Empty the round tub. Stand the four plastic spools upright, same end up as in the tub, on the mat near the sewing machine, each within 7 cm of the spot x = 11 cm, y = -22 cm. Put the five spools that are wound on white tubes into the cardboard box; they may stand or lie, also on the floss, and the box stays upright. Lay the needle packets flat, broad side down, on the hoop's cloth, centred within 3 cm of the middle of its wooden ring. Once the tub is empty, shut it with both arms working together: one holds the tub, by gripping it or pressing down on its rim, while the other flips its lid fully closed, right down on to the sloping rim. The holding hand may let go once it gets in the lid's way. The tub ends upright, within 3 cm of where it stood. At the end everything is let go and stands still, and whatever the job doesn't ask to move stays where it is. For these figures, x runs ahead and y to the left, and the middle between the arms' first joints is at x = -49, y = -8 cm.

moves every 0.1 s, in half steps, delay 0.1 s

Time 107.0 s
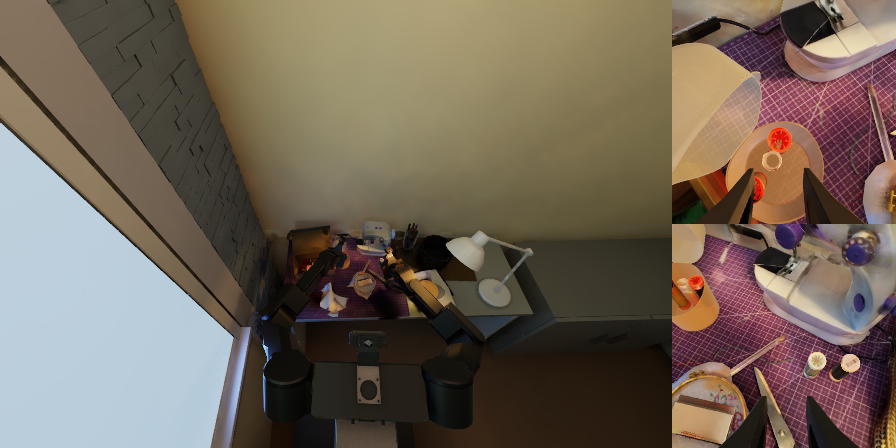C551 R550777413467565569590499544024e619753323 L502789430537575555584498446030e433751344

L496492508
L496492508
L496492508
L496492508
L496492508
L497496505
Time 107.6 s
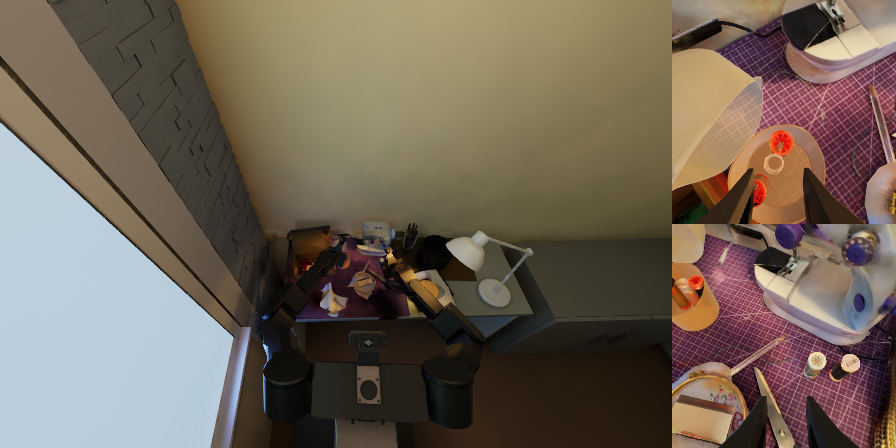C551 R550777413467565569590499544024e619753323 L502788430537575555584499446030e433750345

hold
hold
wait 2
L500506503500500500495
L502514506500500500495
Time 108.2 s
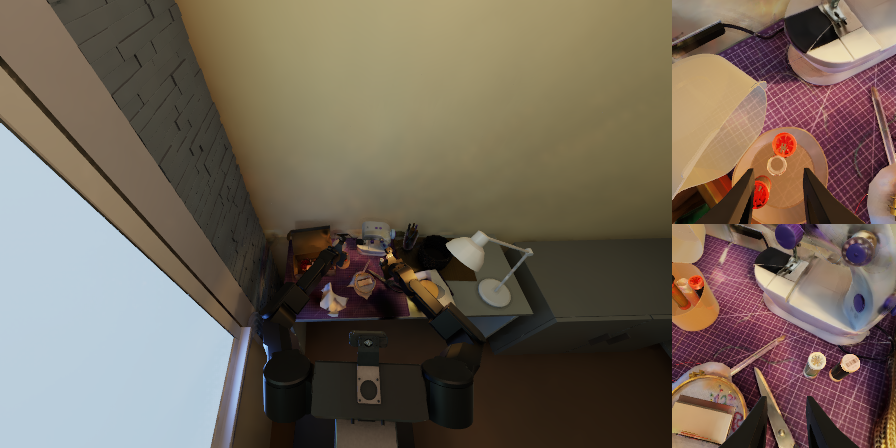C551 R550777413467565569590499544024e619753323 L502788431536575556584499446030e434750345

L504518507498500501495
L509516505498500501495
L509514505
L508516504
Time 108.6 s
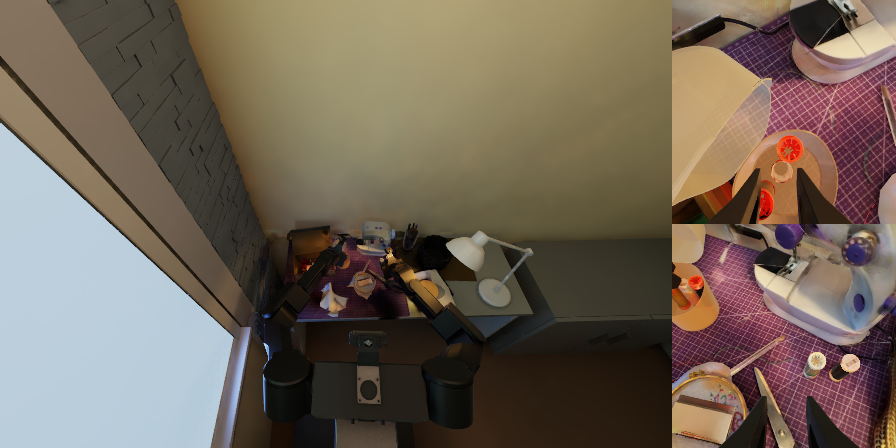C551 R550777413467565569590499544024e619753323 L502791432536575556584500446020e435750346

L505518503
L506514501
L506508501
L506504498
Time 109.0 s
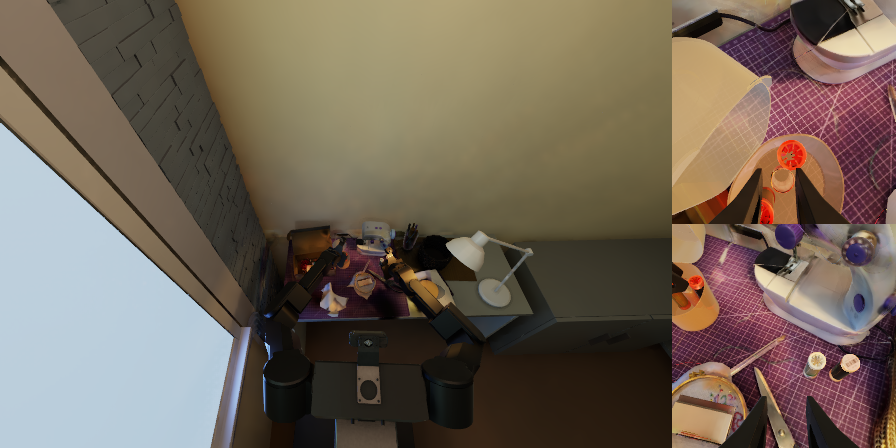C551 R550777413467565569590499544024e619753323 L503793433536575556584500446020e436750346

L504504499500502500495
L505504496500502500495
L503504497499500498495
L503504497499500498495
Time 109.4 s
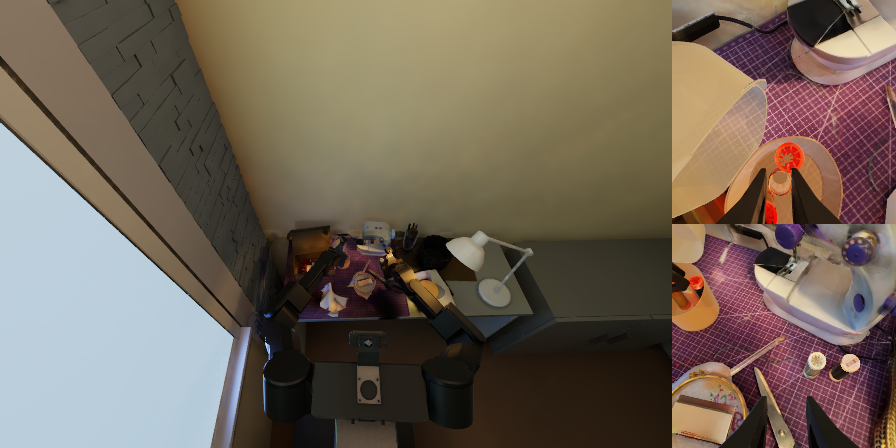C551 R550777413467565569590499544024e619753323 L503793433536575556584500445015e436750346

L503504497499500498495
L503504497499500498495
L500504497498500501495
L500504497498500501495
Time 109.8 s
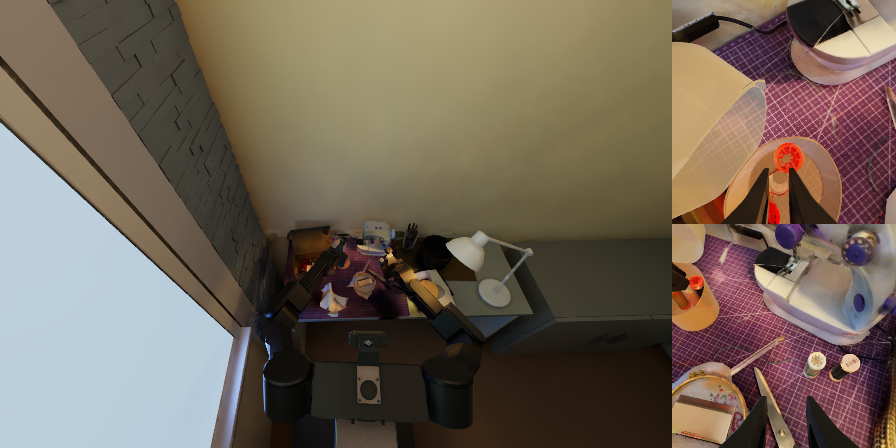C551 R550777413467565569590499544024e619753323 L503793433536575556584500445012e436750346

L497486500499500498508
L491468502
L493450504
L492438506
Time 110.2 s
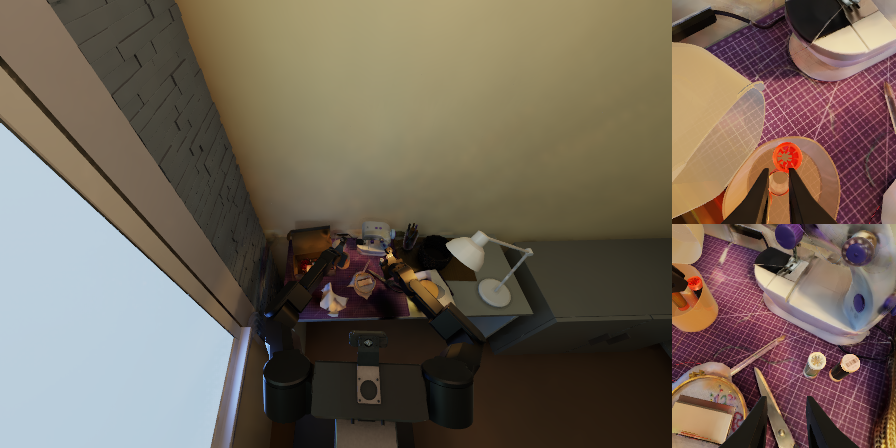C551 R550777413467565569590499544024e619753323 L503793432536577553584499445012e436749347

L495424509507500499500
L492422509507500499500
R486502501497506500510 L486424509
R473502504494512499510 L476422509
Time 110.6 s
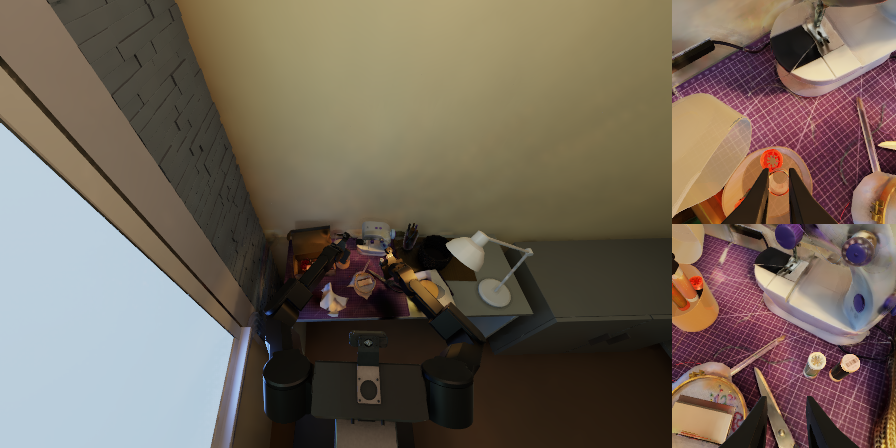C551 R551777413468565569591499542026e617753323 L506783432537576553583499444012e436747348

R435502506491514502505 L445436509504484499500
R401500508490516503500 L419456505506470501500
R391498512491516502500 L403480499504466502500e459522466
R399502512490518500500 L406494492503466500500e464528462
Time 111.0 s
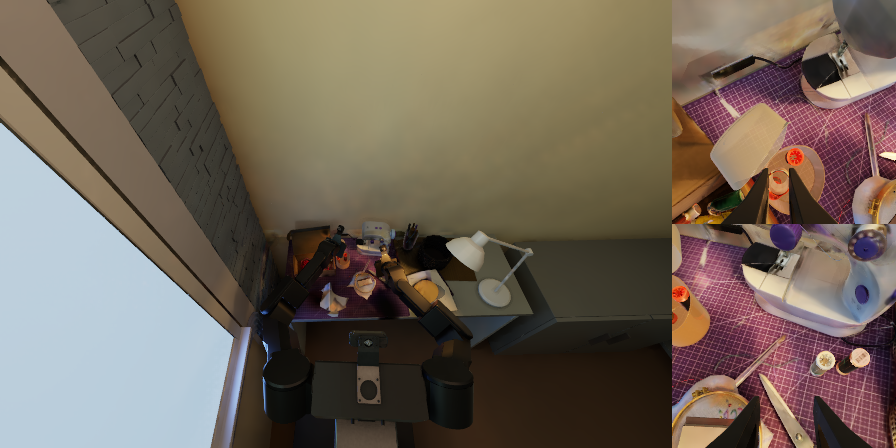C551 R543778414480570569596501528033e608757329 L498772434529575560590500456012e433746348

R431506507492512499500 L436510485499476498500
R428506507492512499500 L433504488500478503500
R426506511489522499500 L418494495503470503500
R424502511493512501500 L428494494504476502500
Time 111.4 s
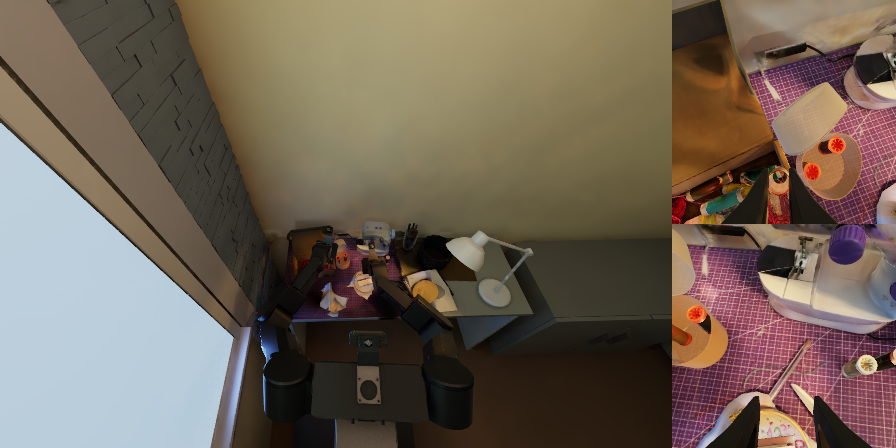C551 R533779417491575566599501512033e593758336 L486772433517575564597499475012e430750343

R414498508493510501500 L424502489501476502500
R428506510489520496500 L419502489500470503500
R436506511490514498500 L430498493503476503500
R420502506492512499500 L427498493501476502500
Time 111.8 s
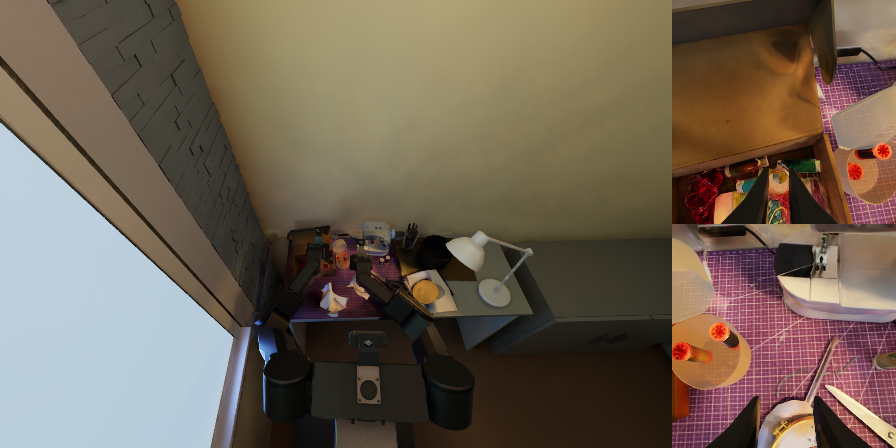C551 R518779419499579561600502498033e574755344 L473773432504575566600499495012e427752340

R429508511489522496500 L416498489501468502500
R441508510492512496500 L433498490500478503500
R444506510493506498500 L447500492500486503500
R461516516493512498500 L452498495503486503500
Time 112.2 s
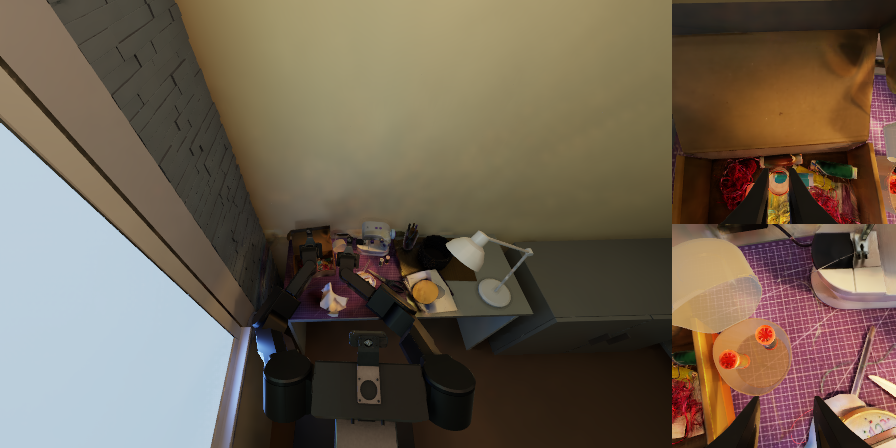C551 R508780421506582557599501488033e560751348 L464773431494575566599499510012e425752339

R473514514495512497500 L459498494501490502500
R469512510e465476511 L468500492500494503500
R484516518e482480510 L472500494
R498506517 L475498495
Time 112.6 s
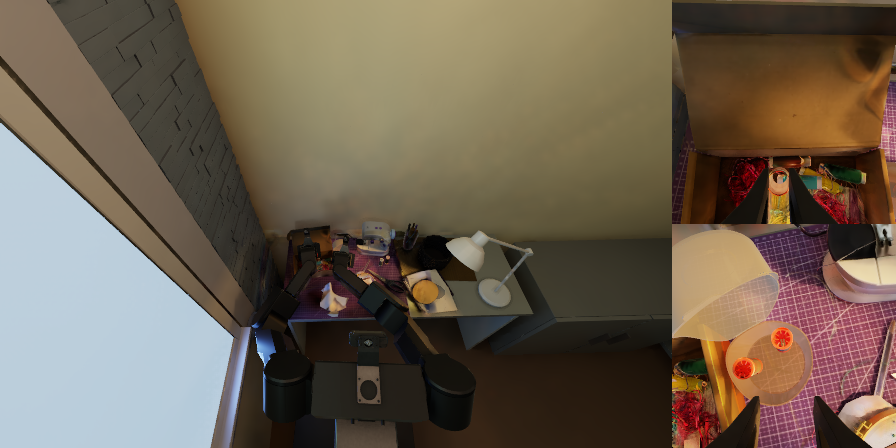C551 R507784425510583554598500481033e554748349 L462773431491575566599499514012e425752338

R490502500 L475498495
R481496495 L476500496
R479494496 L482498497
R478494495 L493498498
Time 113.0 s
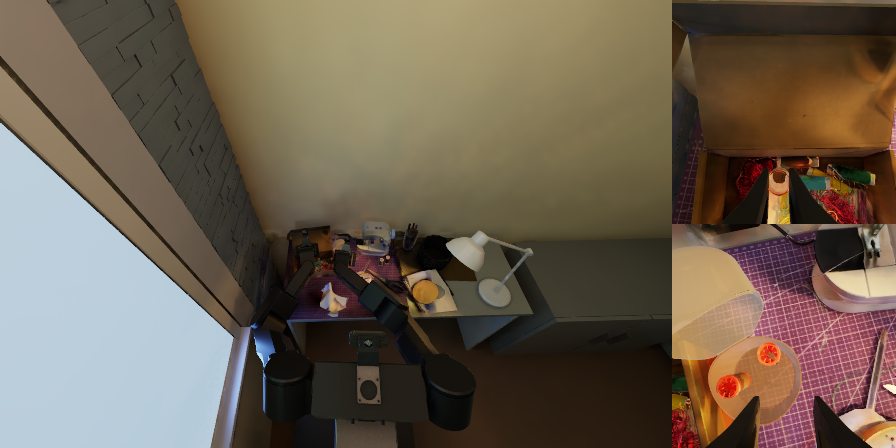C551 R508785426512583554598499480033e554747350 L459773431490575566599500515012e424752338

R478494495
R485494497
R492498499 L497500500
R498500501
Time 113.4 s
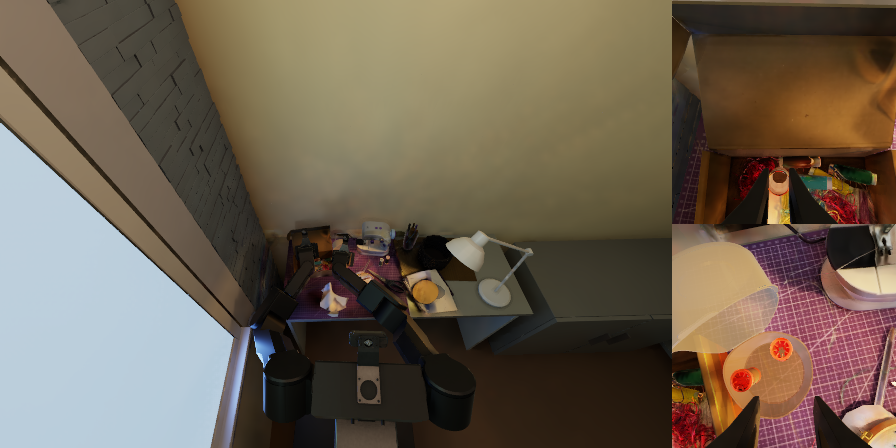C551 R506784425510583554598500482033e553747350 L459773430490574566599500515012e423752338

hold
hold
hold
hold
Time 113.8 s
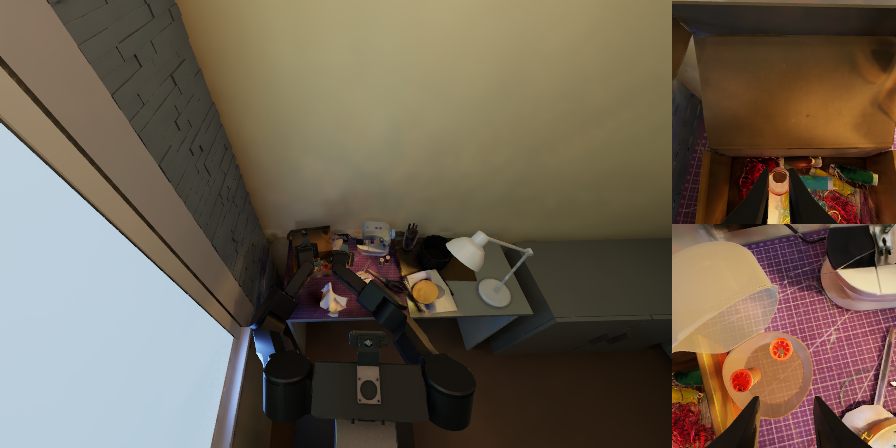C551 R505784425511583554598499482033e552747350 L459773430490574566599500515012e423752337

hold
hold
R500498500501492502500 L500518500
R502498499504486502500 L503534500
R508496501508478504500 L506562498
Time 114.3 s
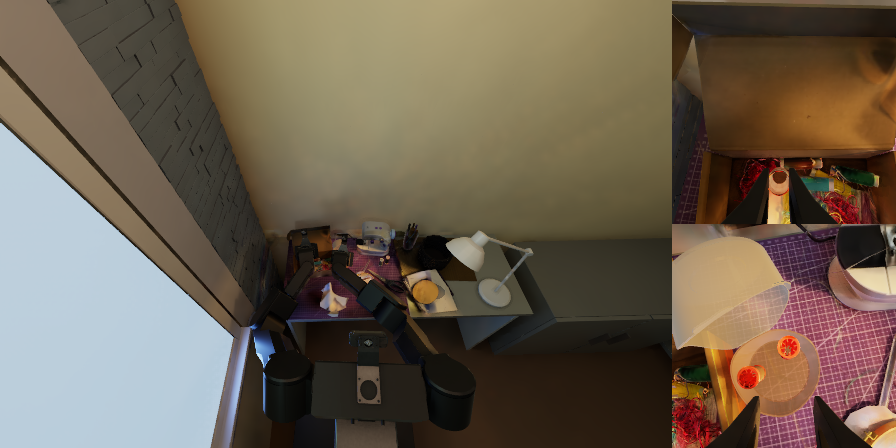C551 R503784425508583555599500486033e553747350 L459773431489574567599500515012e423753337

R524502504508474504500 L510580500
R532514498504484502500 L510566497495500497500
R525510495505482503500 L520552496493502495500
R510502497508470506500e563510495 L528540503498504494500
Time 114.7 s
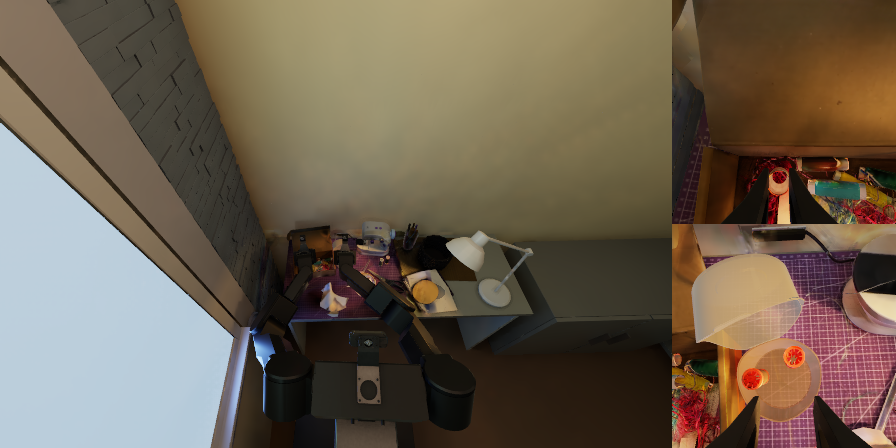C551 R503782426494580560600503506033e563750349 L455785430487573567599503516012e423756333

R522500498508468506500e575508493 L528538503
R535500505511468501500 L523542497496500495500
R527500501511468504500 L524528498
R522502498509468505500 L526516500496502495500
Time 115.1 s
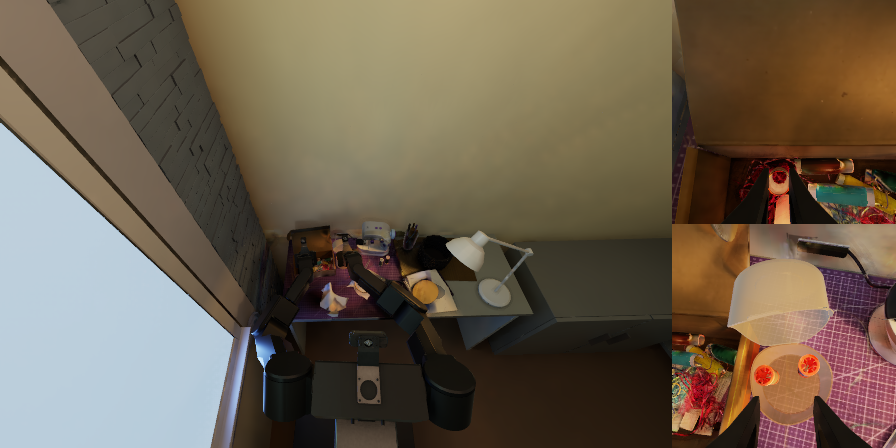C551 R503781426477576561595505530033e573750348 L456789430487573567599502516012e425758333

R524506498508470506500 L525508503496502495514
R531504503509472505500 L525506503499502496512
R531502503508470504500 L526488500499502496507
R529502504508470504500 L528474493
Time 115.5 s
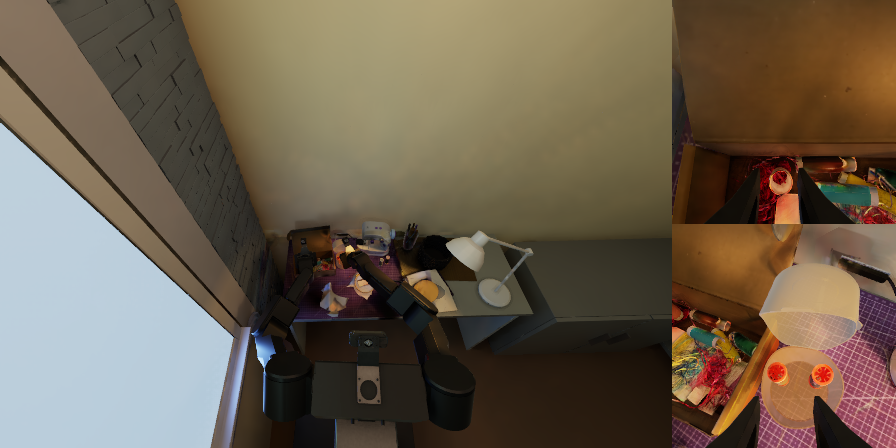C551 R503781424454570555581507558033e583749347 L456790430487574566599502517023e425758333

R530502509508472504500 L524450485
R535502515508474504500 L521434478504504499500
R537504517510474502500 L518438480507504499500
R536510512508472501500 L503450485506504501500
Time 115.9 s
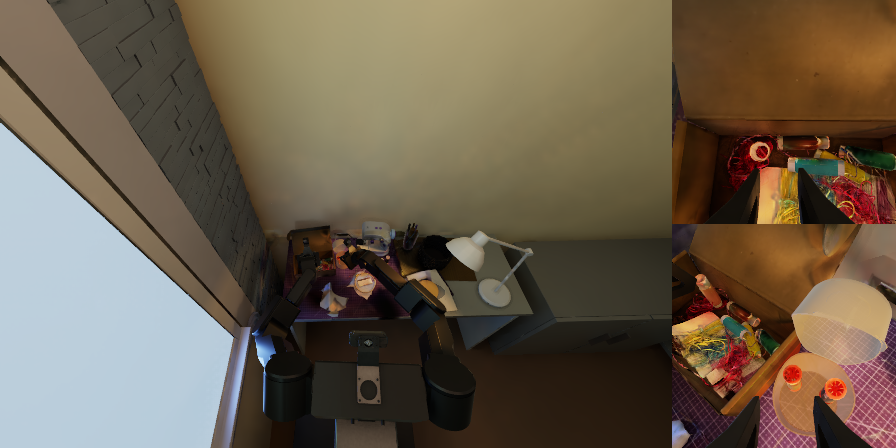C551 R502779424439563548565507576033e588746348 L461784425490576564599499516023e425758333

R534512513507472499500 L495472494
R537512517508474501500 L496484501e499500498
R535512518508474501500 L498492504e503502500
R535518515506476498500 L503492503
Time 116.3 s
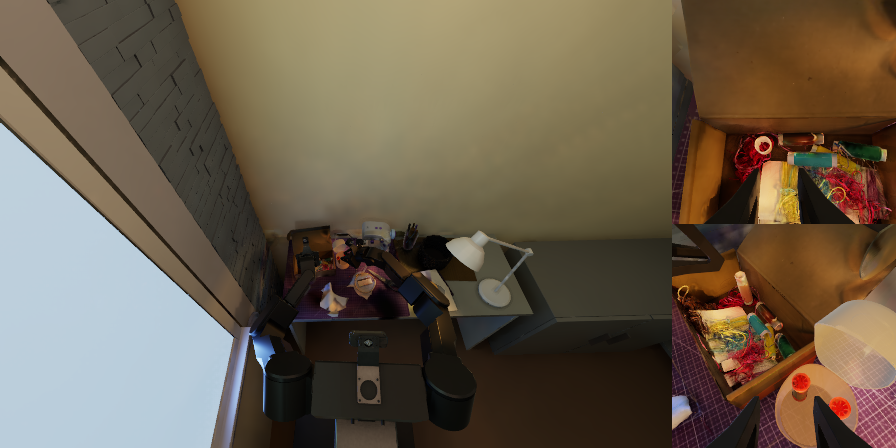C551 R503779423423556532540502592033e589739352 L460779424490575566599500515023e423757332

R521528522502488496500 L504496502
R502532522 L504496502
R482532510499498498500e461502509 L504496502
R487522503 L504496502
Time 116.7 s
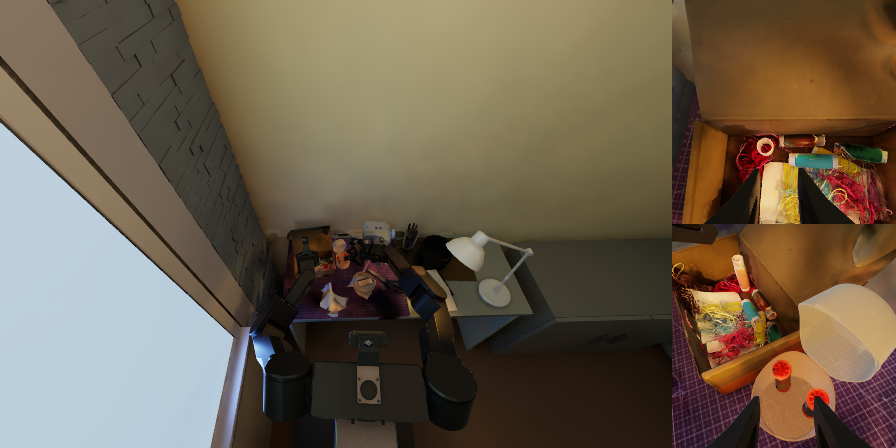C551 R504784426422557527532499595033e585734355 L460779424490575566599500515023e423757332

R495514509 L504496502
R502510512
R496512508
R491510508
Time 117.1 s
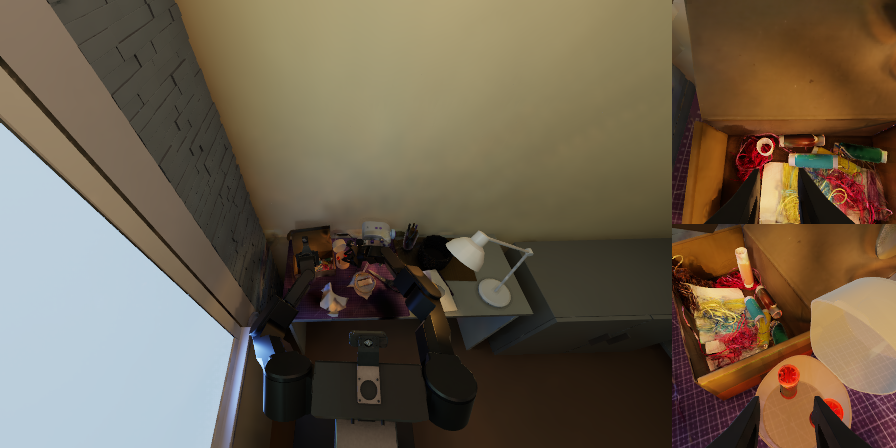C551 R503786427422556528534501594033e581735356 L460779424490575566599500515023e423757332

R491510505
R494512505
R500510503
R501506502
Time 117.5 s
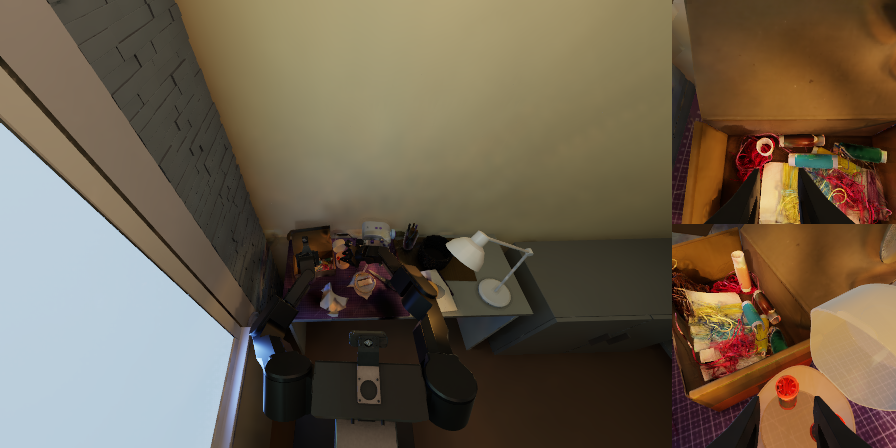C551 R501787428422556528534501594033e578734356 L460779424490575566599500515023e423757332

R504502502
hold
hold
hold
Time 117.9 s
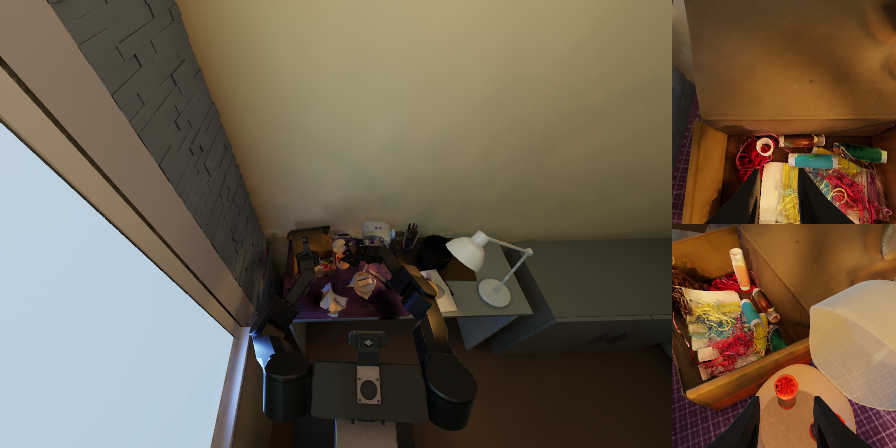C551 R501788428422556528534501594033e577734357 L460779424490575566599500515023e423757332

hold
R493508501500500500495
R484512503500500500495
R477516503499500498495
R477512503500500500495
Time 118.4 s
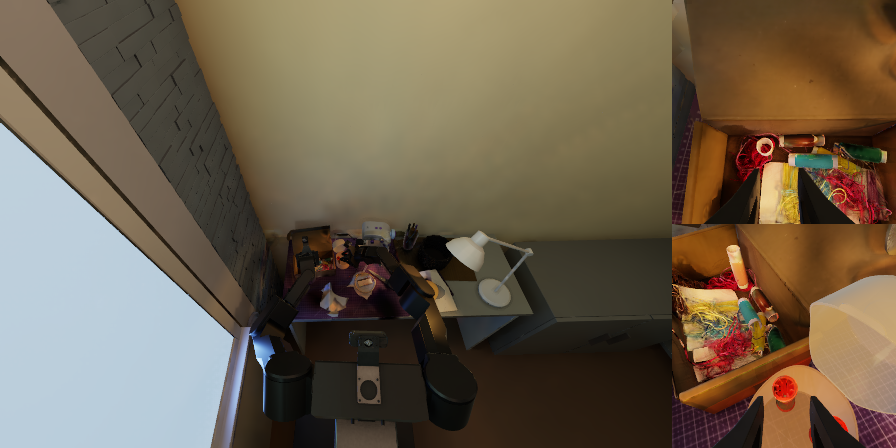C551 R499789429422556528534500594028e575733357 L460779424490575566599500515023e423757332

R488516504500502500495
R498524504
R500522503
R497516503
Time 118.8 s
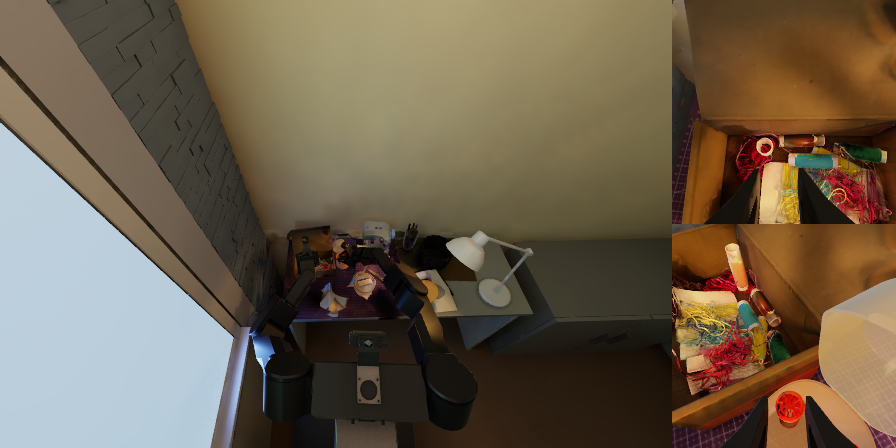C551 R497792429422556528534500594023e569732358 L460779424490575566599500515023e423757332

R497506503
R500506500
R502506499499500498495
R500504497499500498495
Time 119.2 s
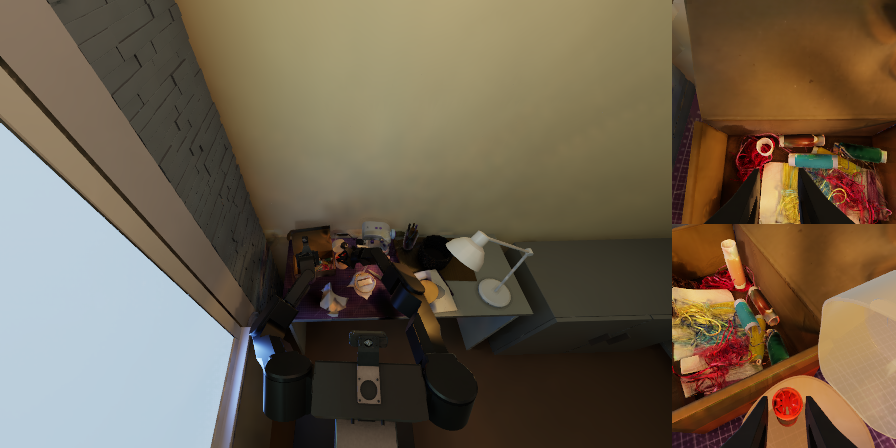C551 R496793430422556528534500594020e567731358 L460779424490575566599500515023e423757332

R502504499499500498495
R497500497501498502495
R499502498500500500495
R500502500499500498495
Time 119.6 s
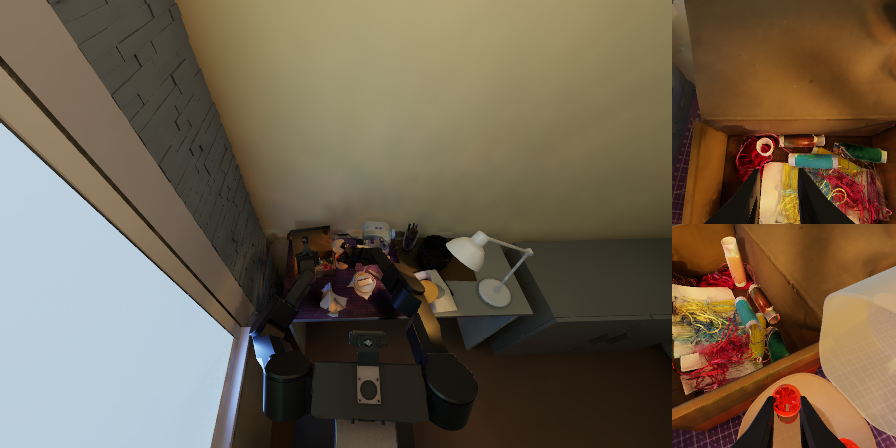C551 R496794429422556528534500594015e567731358 L460779424490575566599500515023e423757332

R499502498500500500495
R498500501500500500495
R504486499498500501508
R510470502
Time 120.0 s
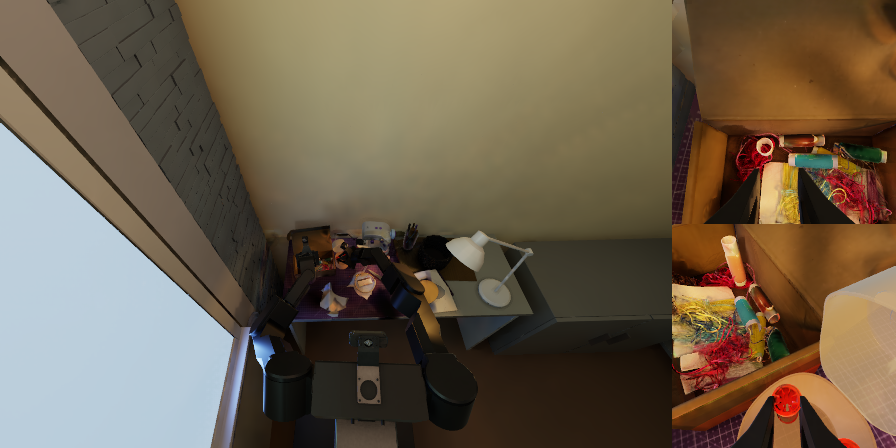C551 R496794429423557528534500594015e567731358 L460779424490575566599500515023e423757332

R507452502
R518446509
R513446507 L514500499500504500510
R505446503 L530500499498510501510
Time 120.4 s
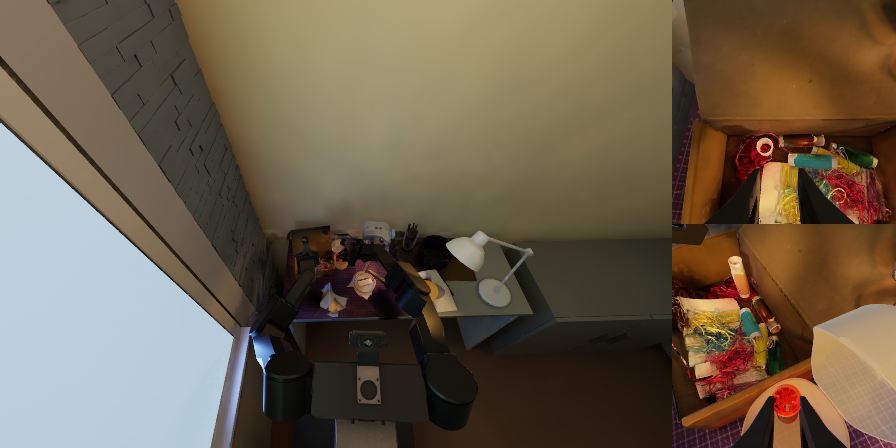C551 R497785429423558527534501594015e573731358 L460779424490575566599500515027e423757332

R505444503 L550500498498520501506
R509442505 L571502496497528500500
R538450502503506503500 L587500496497530497500
R566456498504510502500 L592494499500530497500
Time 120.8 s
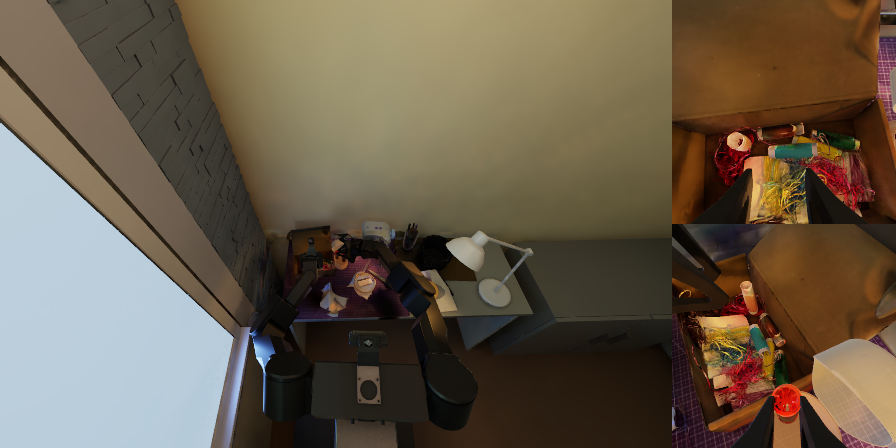C551 R496777429423558527534501594015e578732357 L468781423498576565600502501033e423757333

R562470496504508505500 L568492501500520497500
R561496489501508504500 L555494501500518497500
R564500487500512503500 L558494502500520497500
R571494483503512503500 L565496501497522497500
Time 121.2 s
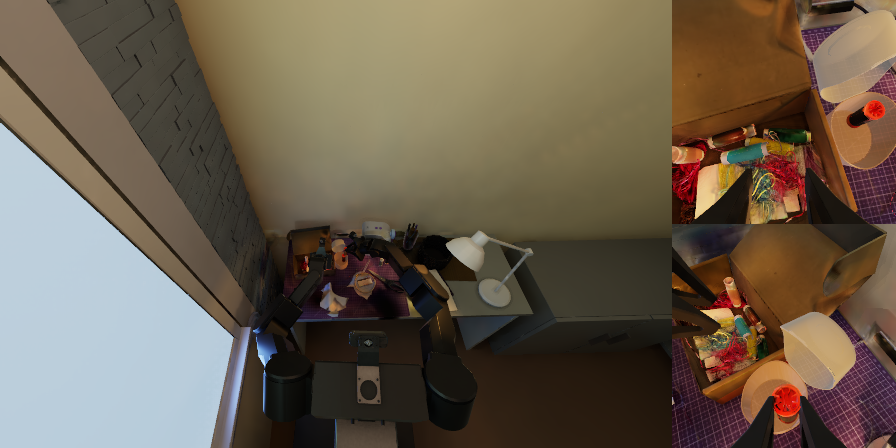C551 R508773428425557533541500591015e592735352 L481781423509576564599502484033e427757335

R590496491501514502500 L571496502497522497500
R586496489501514502500 L563498505499520498500
R581496488503512503500e560526456 L558504504497520500500
R578496485501512502500e557526453 L548510508497516500500e530502514
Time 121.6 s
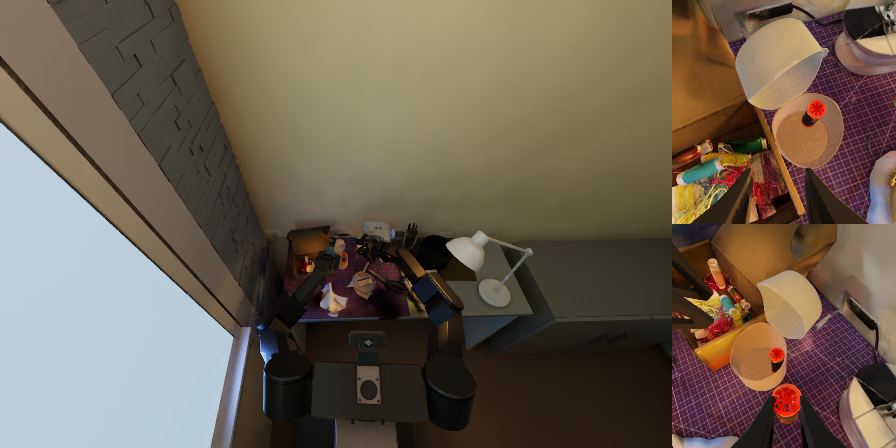C551 R524772426428557541549500587015e603739345 L493780422520576561595501468033e430756338

R584498489501516502500 L543510511497512497500e530502514
R584496489501514502500 L541514513497510497500
R586498489503514500500 L529518520
R585498487501514502500 L521520526
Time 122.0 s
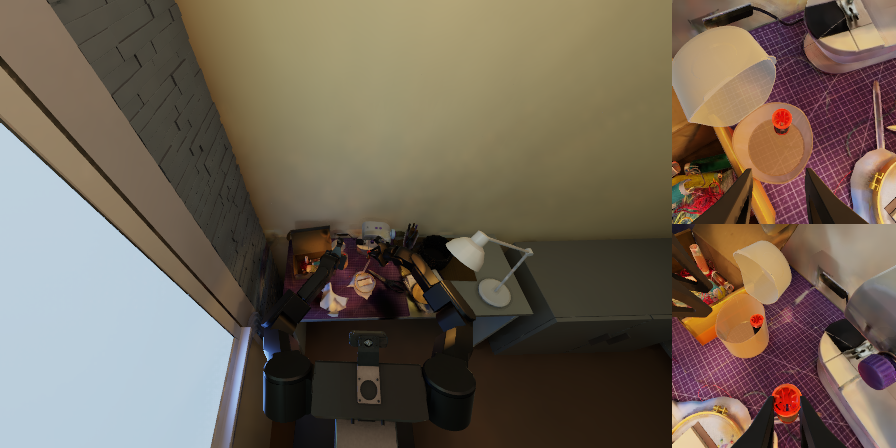C551 R538773424433557547557500582015e613742338 L499783425525576560592501461033e434756340

R584498486500514500500 L525526524
R556496493503508500500 L519518513
R548494492503506500500 L514514511
R548496492501508502500 L514510514
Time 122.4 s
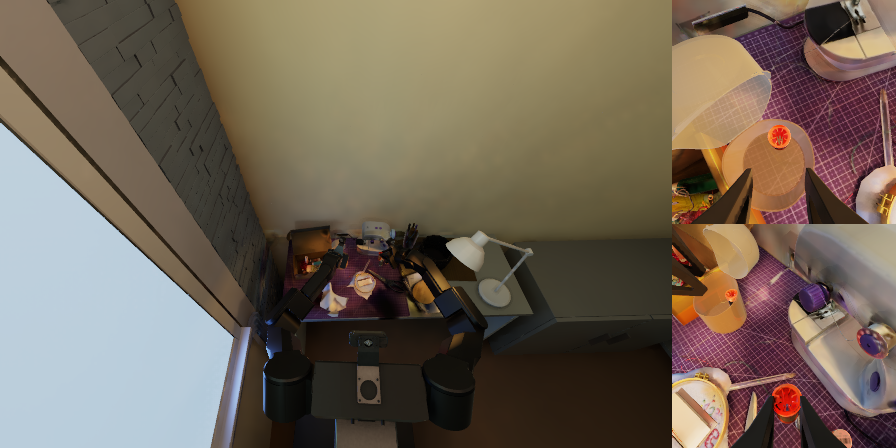C551 R549773423436557551562499578015e620742332 L501786428524576560592501461033e437756342

R556498490500510500500 L516512513
R557500494500510500500 L516510510
R540496496501506502500 L515508509
R527496496 L513504507
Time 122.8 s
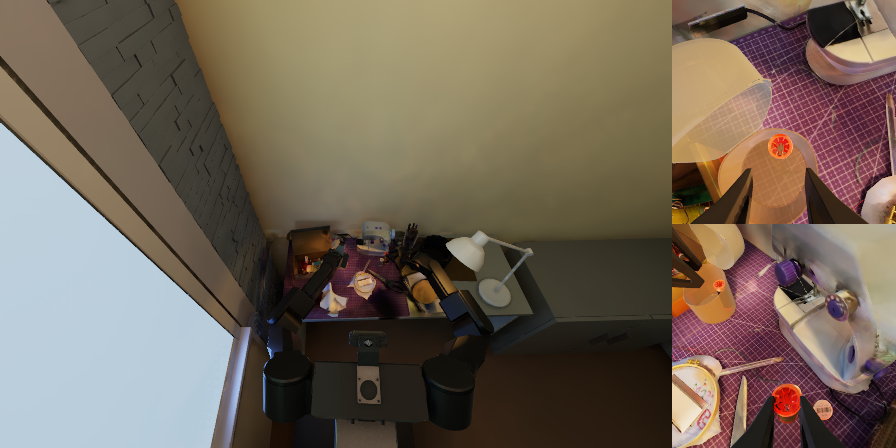C551 R557774422439557554566500575015e623742329 L502789429524577559592501461033e439756342

R525496495501504502500 L514500504
R527496496e512506483 L513496503
R532498495500506500500 L513498503
R532498498500508500500 L513498503
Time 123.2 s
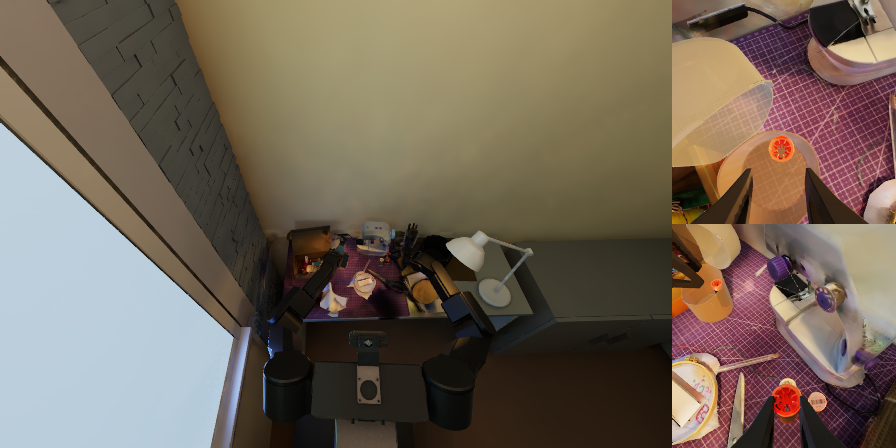C551 R558773421438556555567500574015e624742327 L502789430524577559592501461033e439756343

R530498496 L510498502
R527496496 L506498501
R524498498
R519498498
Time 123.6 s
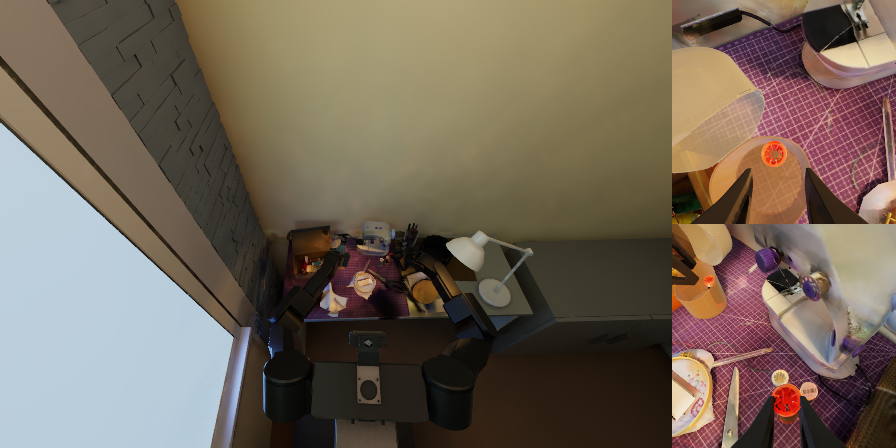C551 R561773421440557556568500573015e625742326 L503789430525577559592500460033e440755343

R516498497
R516498497
R516498497
R516498497
R513498500
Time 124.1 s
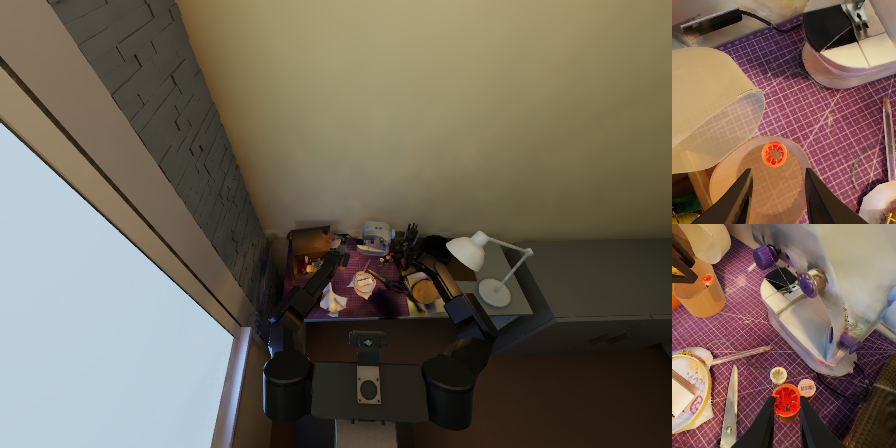C551 R563773421440557557569500573015e626742325 L503789430525577559592500460033e440755343

R504498499
hold
hold
hold
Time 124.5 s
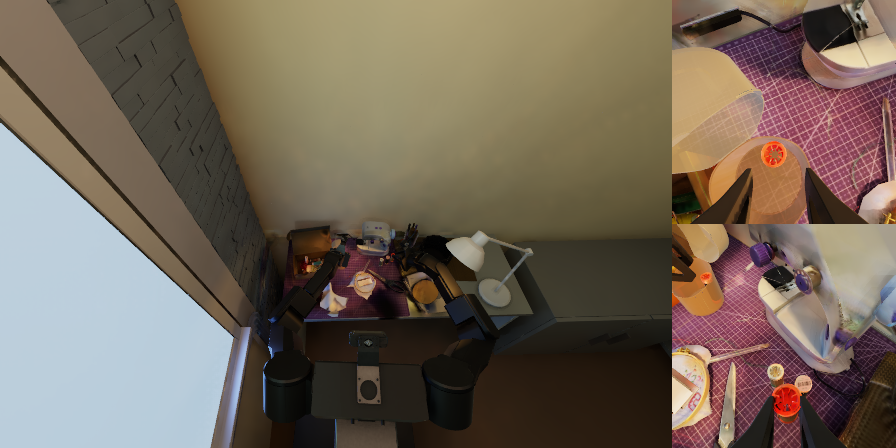C551 R563773421440557557569500573015e627742325 L503789430525577559592500460033e440755343

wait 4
R498518501 L497502500
R498536501 L496502498500498500500
R496554498 L494502499
R494560499 L496502498
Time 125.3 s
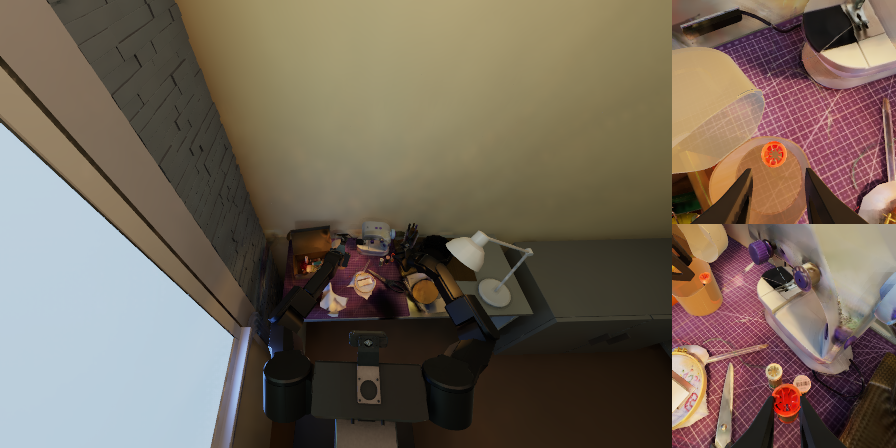C551 R564775421440555558569499572015e626743324 L503789430525577559592500461033e440755343

R489552499 L495504497
R479544499 L495504497
R480536498 L493504498
R482532497 L492506496500498500500
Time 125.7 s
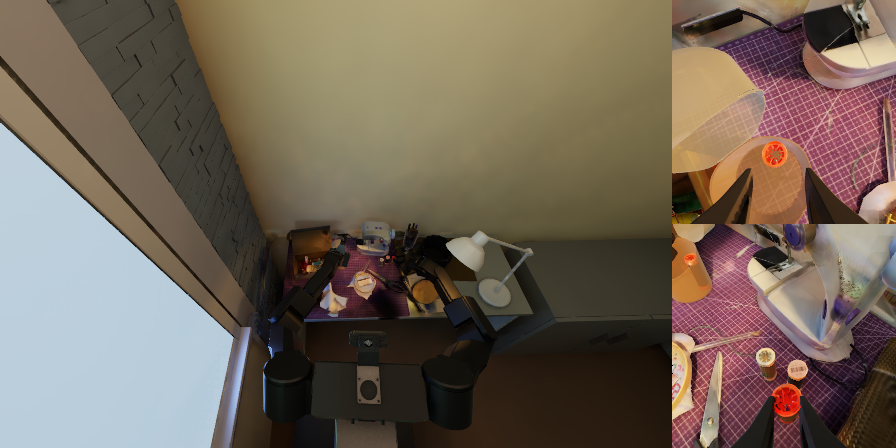C551 R565783421441556558570499572015e625744324 L503789430525577559592500461033e440755343

R483530498 L492504496
R480530498 L492506496
R480530498 L492506496
R482530497 L489504499
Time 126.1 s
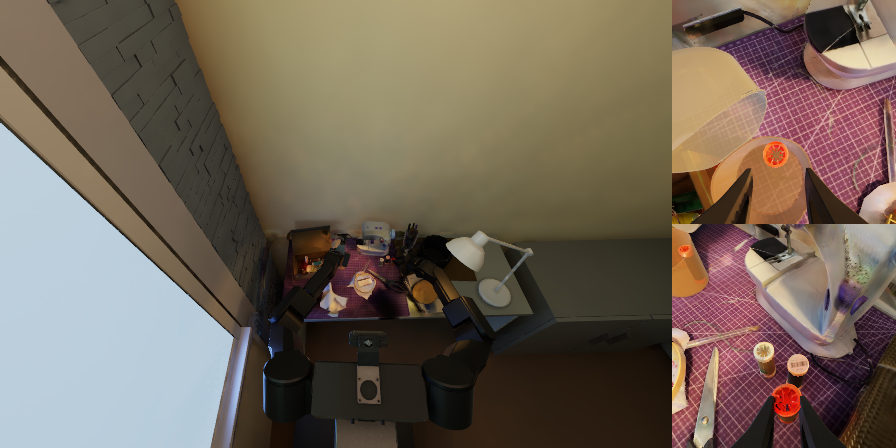C551 R565785421441556559570499571015e625745324 L503789430525577559592500461033e440755343

R482526497 L490504500
R482520497 L494502499
R482514497 L494502499
R482512497 L494502499
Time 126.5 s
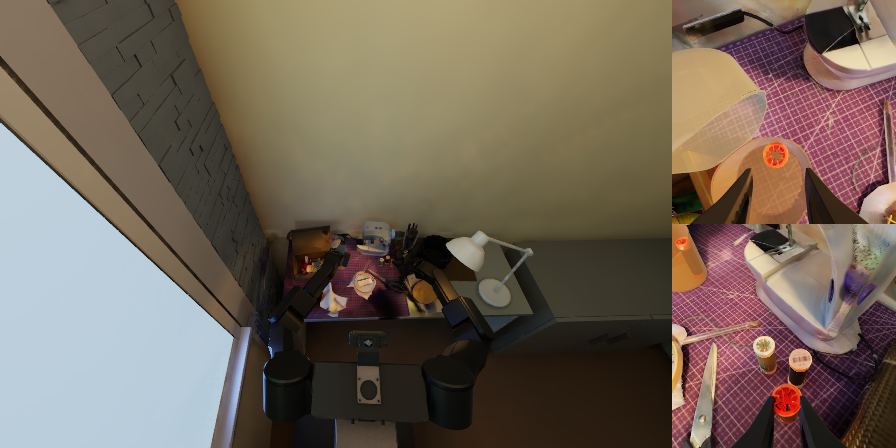C551 R565787421441556558570499571015e624746324 L503788430525577559592500461033e440755343

R483512498
R486510499
R494504499
hold
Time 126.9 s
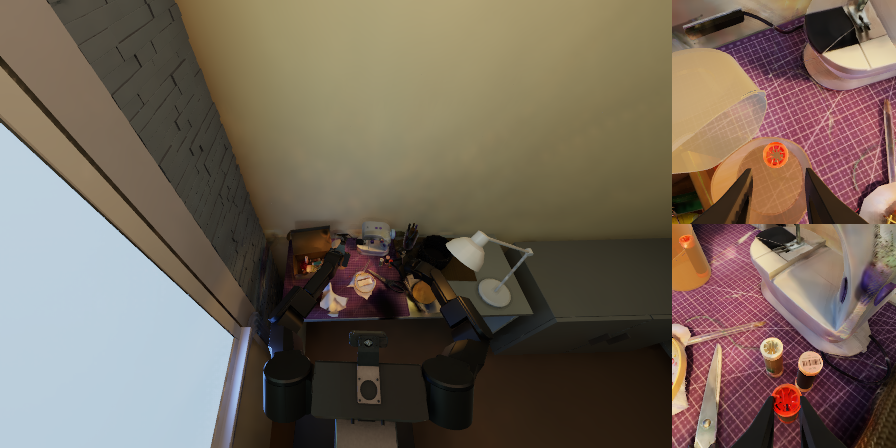C551 R563789421441556557569500572015e623746325 L503788430525577559592500461033e440755343

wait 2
R500508500 L506504501502498499495
R500514500 L508506504502498499495
R498516501 L506508501498500501495
R497516500 L501510504
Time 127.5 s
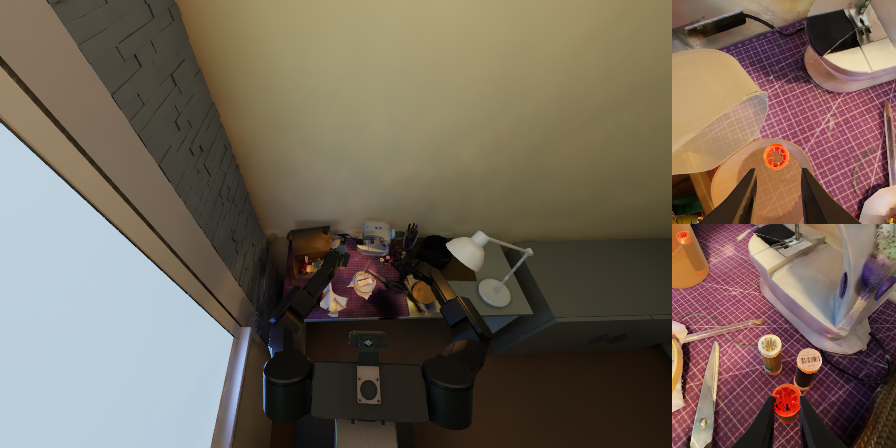C551 R563790421441556557569499572015e623747325 L503789430525576560592500462027e440756343

R496516498 L502510509
R497516497 L501512507
R497514497 L504508507
R499510498 L508502506
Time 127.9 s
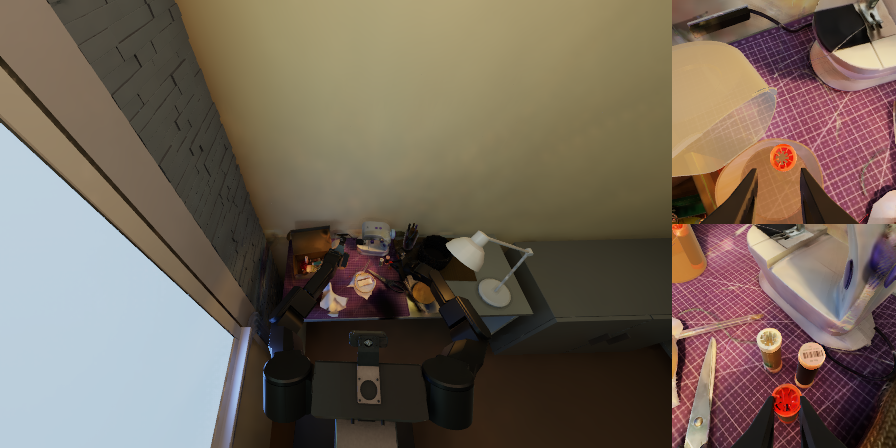C551 R563793421441557557569500572015e622747325 L502790431524576560593500462026e440756343

R497506500 L509502505
R497504500 L509498505
R497502500 L508498504
L508496504
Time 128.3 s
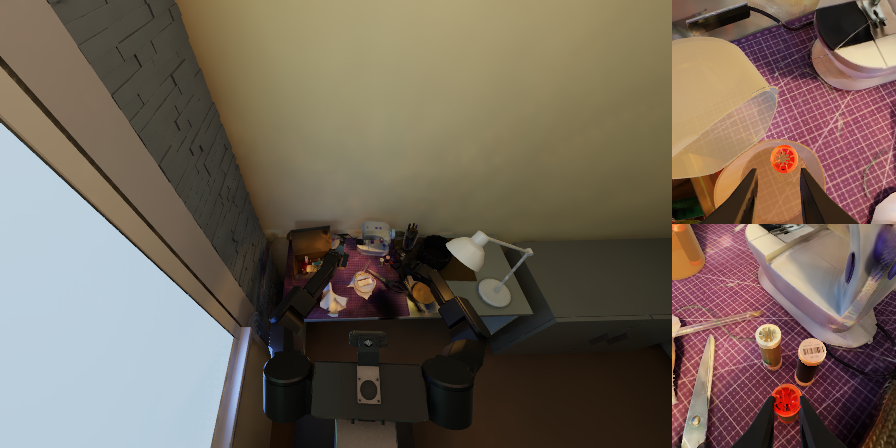C551 R563794421441557557569500572015e622747326 L502791431524576560593500462026e440756343

L508496504
L507498502
hold
hold
hold
